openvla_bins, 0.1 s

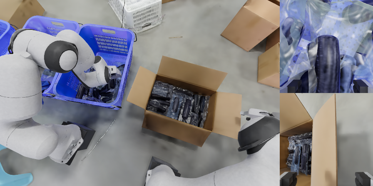R 618 137 744, -51 -3 86, 76 45 47, 78. L -237 -104 1041, 12 36 93, 97 -24 -3, 70. Camera 1036, 0 -33 -94

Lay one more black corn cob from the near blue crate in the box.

128 128 128 128 128 128 255 128 129 131 128 128 128 227
